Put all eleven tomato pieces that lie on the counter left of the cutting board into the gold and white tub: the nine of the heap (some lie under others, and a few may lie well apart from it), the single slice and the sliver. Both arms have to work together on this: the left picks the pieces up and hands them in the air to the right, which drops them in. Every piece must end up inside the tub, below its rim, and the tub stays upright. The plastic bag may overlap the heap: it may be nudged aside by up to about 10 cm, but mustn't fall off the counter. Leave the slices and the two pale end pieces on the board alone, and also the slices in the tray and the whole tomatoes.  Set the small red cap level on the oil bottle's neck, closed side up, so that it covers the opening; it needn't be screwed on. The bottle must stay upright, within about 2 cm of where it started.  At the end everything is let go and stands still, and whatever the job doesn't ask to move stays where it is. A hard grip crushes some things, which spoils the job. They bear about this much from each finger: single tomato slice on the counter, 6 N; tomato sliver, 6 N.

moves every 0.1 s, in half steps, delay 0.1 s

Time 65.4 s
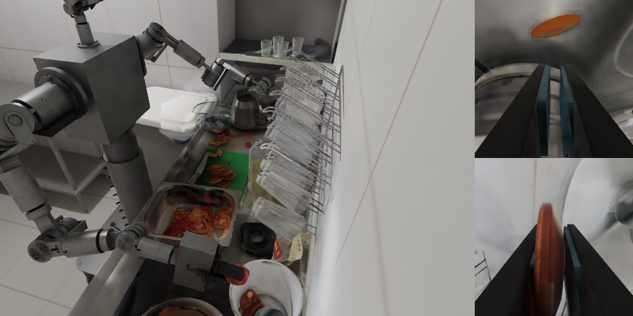C539 R501666339596521482477597493010e370668360 L555709583531591526436500577006e476633593

R522514497 L499506503
R515508497 L500504500502498499500
R512508497492496503500 L499508503503494498500e495514486
R515510497484492508500 L501512504504494495500e494518485
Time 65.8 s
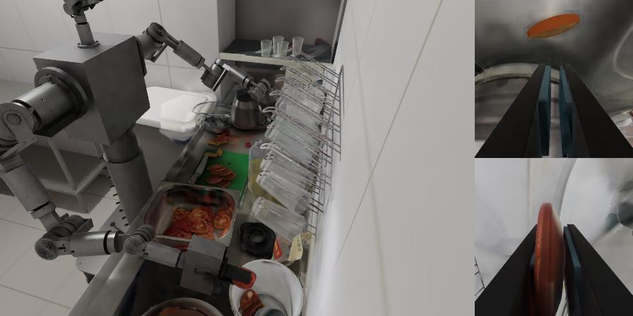C539 R505669338596521482477597491010e374667361 L555710584532590529434500575005e476634592

R511506498477490513500 L499516503504494495500
R503502498472488516500 L499516506505492497500
R502502496472488516500 L501514504505492497500
R503500498472490516500 L501512504504494495500
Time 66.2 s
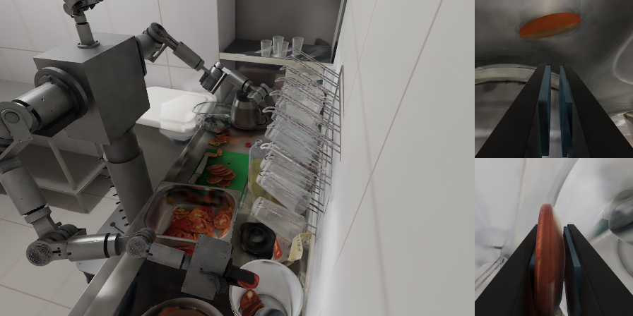C539 R507671338595528485469591472010e376661353 L555713585533588534430499571005e475637589

R503500498472490516500 L499512503502494496500
R503500498473488513500 L499514506503494498500
R501498497486492507500 L499508503
R501498497488494508500 L498506501503496498500
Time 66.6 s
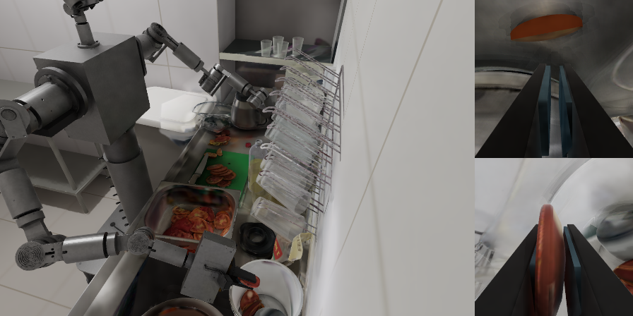C539 R508671338592536487462580453010e378653345 L555716586534587537427500568005e475638586

R502502499481492511500 L499508503504494495500
R503500498482492510500 L501508502
R502500496484494508500 L501508502502496499500
R501498497484494508500 L499508503503496498500
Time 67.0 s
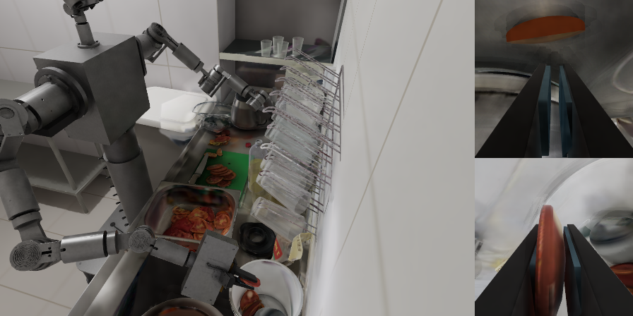C539 R508672338590541487460571442010e380648341 L554718587534585540425500566005e474639584

R502500499487494509500 L500506500e494512487
R502498499487494506500 L501506502501498497500
R502498499489496505500 L497508499
R502500499490496507500 L498506501
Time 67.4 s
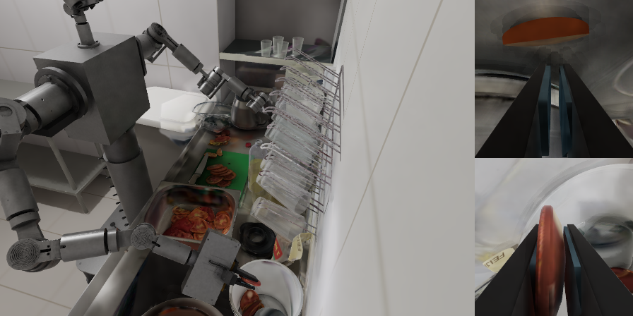C539 R509672337588545487459562433010e381644339 L555719587535584541424500565005e474640582

R501500502492496506500 L500504500
R502500499491496504500 L500504500
R502500499491496504500 L500504500
R502500499492496506500 L500504500
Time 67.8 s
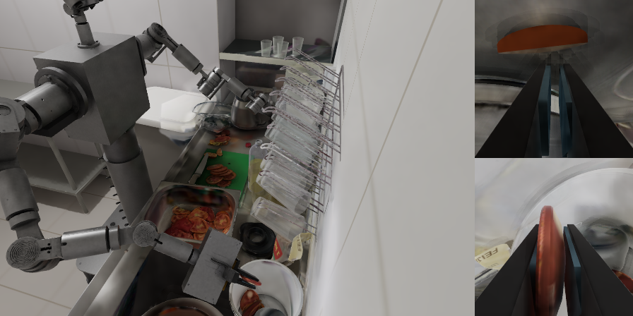C539 R509672338587548486458555428010e383641338 L555720587535584541424500565005e473640582

R500500500492496506500 L500504500
R500498500492496506500 L500504500
R502500499492496506500 L500504500
R502498499492496503500 L500504500
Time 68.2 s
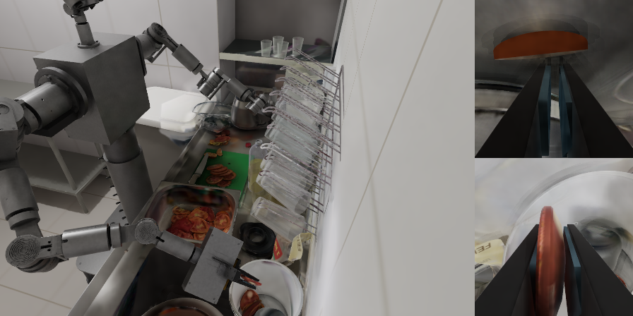C539 R509672338585551486458548423010e385639337 L554721587535584541424500565005e473640581

R502500499491496504500 L500504500
R502502499492498506500 L500504500
R500500500495498503500
hold
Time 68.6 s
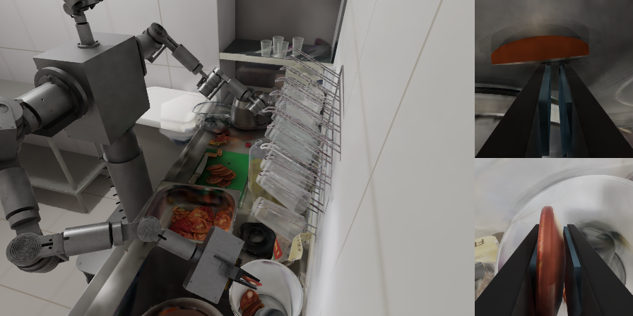C539 R509672337584552484459542419010e386637337 L554722587535584541424500565005e473640580

Re501508504
Re501508504
hold
hold
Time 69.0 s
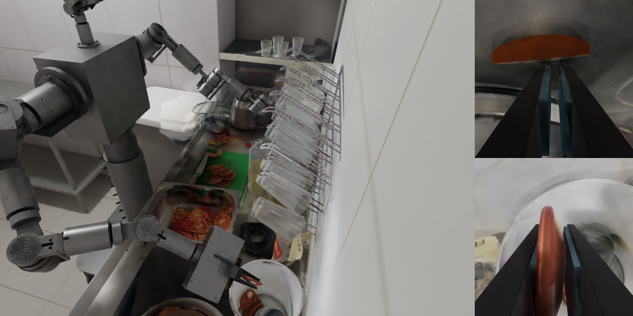C539 R509672337584552484459541418010e386637337 L554722587535584541424500565005e473640580

hold
hold
hold
hold
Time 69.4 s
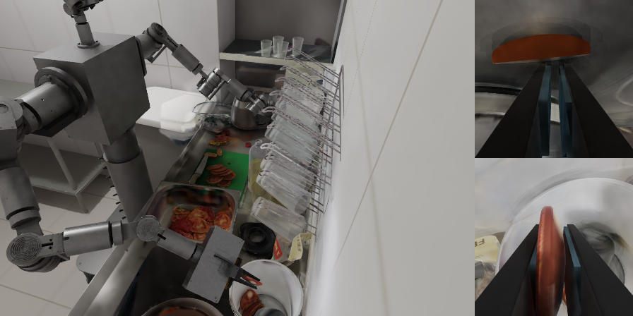C539 R509672337584552485459541419010e386637337 L555722587535584541424500565005e473640580

R500500500500500500537 L500500493501500502509
R500500500500500500537 L497500485501500502509
R500500500500500500521 L490500478497504502500
L483502478493508507500
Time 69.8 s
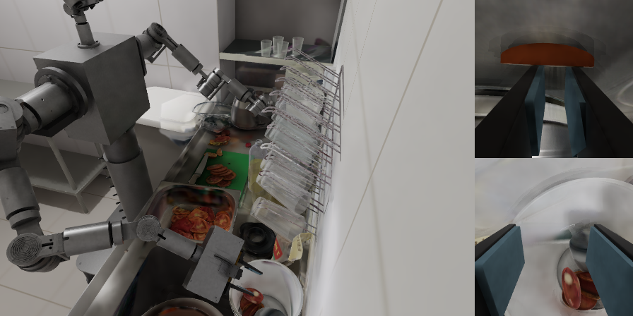C539 R509672337584552485459541418045e386637337 L554722584535584540425500566013e473640579

L487502487494508506500
L488502489494506506500
L482502483493508507500
L487500487495506503500
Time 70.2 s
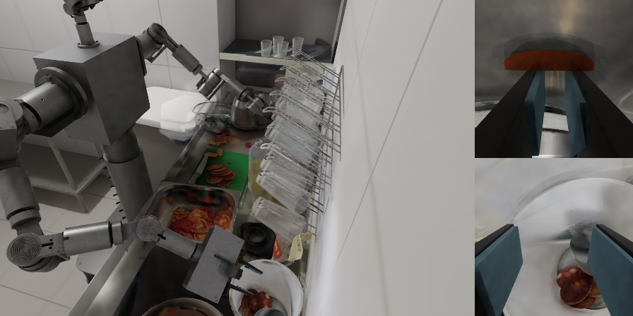C539 R509672337584552485459541419046e386637337 L551722580533588534429500570013e472642583

R494492502e495508503 L487502487496504505500
R489484502e490508500 L482502483493506507500
R492488503 L487500487493506504500
R489488502 L485502488496506505500
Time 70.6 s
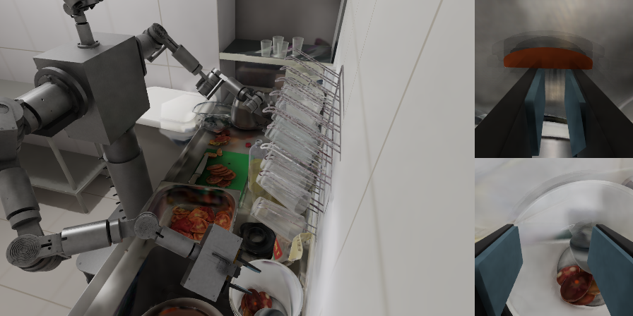C539 R508670338584552484459541419046e385638337 L548722577531591529432500573013e471643586

R487484502 L479502483494508509500
R491488501 L485502488494506506500
R491488501 L488502489496504505500
R489486502 L483502485496506508500
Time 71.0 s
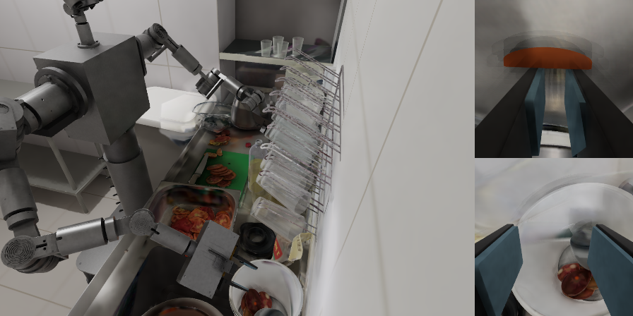C539 R506668338584553485459541418046e383638336 L545723574528593524435500576013e470644589

R491488501 L484500487494506506500
R491488501 L486500490494506506500
R490488500 L486502490494506506500
R491488501 L488500489496504505500
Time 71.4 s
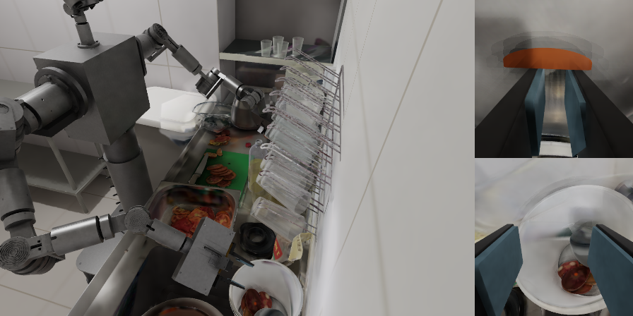C539 R503665339584553485459541418046e382637335 L541723571524595519439500579013e470644590

R493490500e495508503 L489500491498504504500
R489486502e494508502 L494488494493502507500
R485482506 L499474498490500514500
R483482504 L495472496490500514500
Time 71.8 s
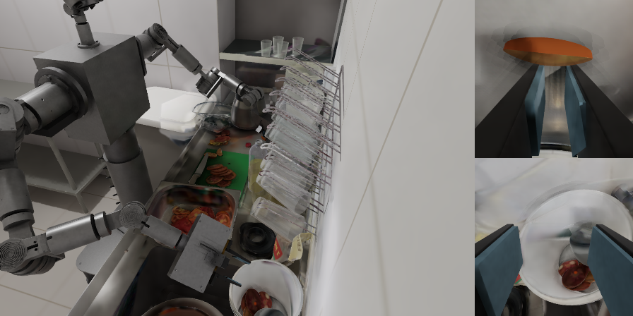C539 R501662339584552484459541418046e380637334 L539722570519597514441500581013e470643591

R484480501 L487474487489500512500
R491488501 L491486494493500507500
hold
hold
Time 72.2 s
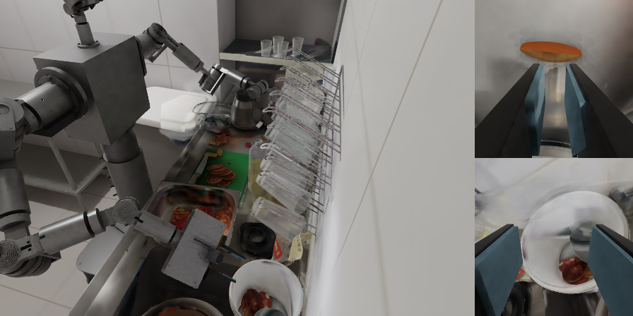C539 R498659339584553485459541418046e379637333 L537717568512599508441500581013e473640591

hold
hold
L497506495498504504540
L493510493494506509540
L494508494494506509528
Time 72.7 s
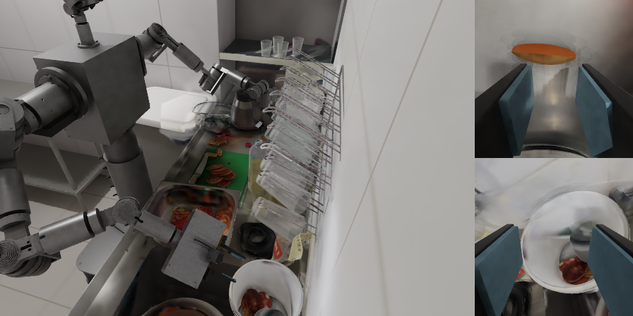C539 R498659339584553485459541418046e379637333 L536718569509599508442499582039e473639591

L494506492496506508509
L496506493496506505500
L497506495496504505500
L495506496496504505500
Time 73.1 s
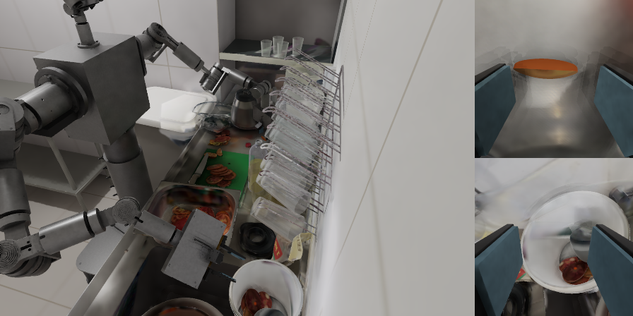C539 R498659339584553485459541418046e379637333 L535720568504600504446499584057e474638589

L497504495498504504500
L498506497498502504500
L498506497497502502500
L499504498
